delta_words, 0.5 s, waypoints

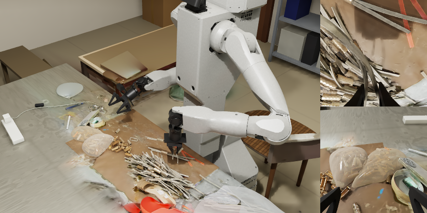R -250 1177 1706, -75 38 -54, -57 3 82, 89. L 70 1202 1370, 1 100 0, 100 -1 0, 18. Camera 1312, 0 56 83, 100 0 0

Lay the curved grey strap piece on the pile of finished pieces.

L left 35 up 3 near 53 cw 1 close 18
